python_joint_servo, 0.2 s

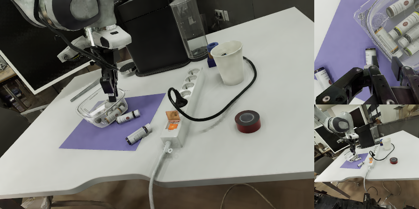R joints -25 29 16 -120 15 138 53, 540 -37 95, -10 31 -94, 97 25 -2, 29. Camera 35 -421 374, 76 39 -52, 21 -90 -38
arm.servo_j([-0.439, 0.510, 0.279, -2.095, 0.255, 2.406, 0.930])
arm.gripper.move(0.029)

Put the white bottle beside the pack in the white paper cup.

arm.servo_j([-0.565, 0.594, 0.301, -1.960, 0.300, 2.217, 0.742])
arm.gripper.move(0.041)
